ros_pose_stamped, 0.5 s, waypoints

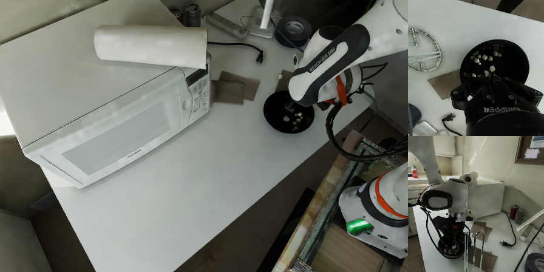R 344 -189 49, -1 1 -100, 7 100 1, 16. Camera 277 420 864, 28 -35 -89, -79 -61 0
pose: {position: {x: 0.3440, y: -0.1888, z: 0.0487}, orientation: {x: -0.034, y: -0.999, z: -0.006, w: 0.006}}
gripper: {position: 0.0161}

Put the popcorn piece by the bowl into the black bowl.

pose: {position: {x: 0.3521, y: -0.1966, z: 0.0355}, orientation: {x: -0.033, y: -0.999, z: -0.001, w: -0.002}}
gripper: {position: 0.0435}
